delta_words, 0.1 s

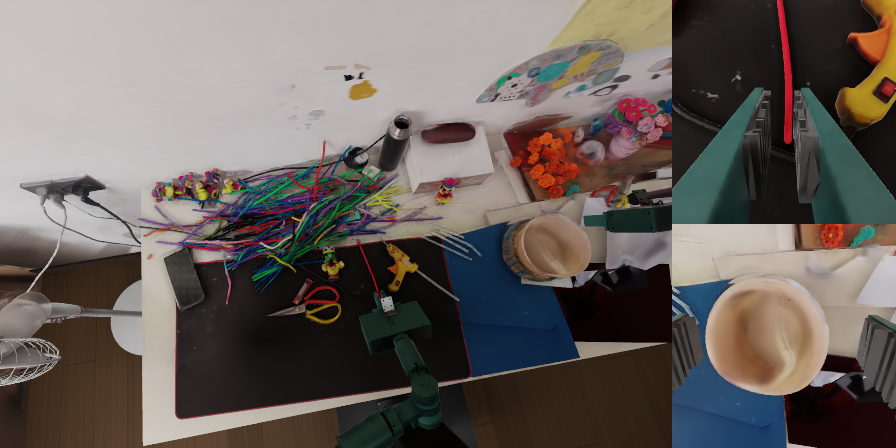R 611 705 221, -7 96 26, 99 3 14, 80. L 124 926 65, -17 76 63, 97 0 26, 12. Camera 966, 0 96 28, 100 0 0

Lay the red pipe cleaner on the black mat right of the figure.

R right 0 L right 4 up 35 near 13 ccw 1 open 20
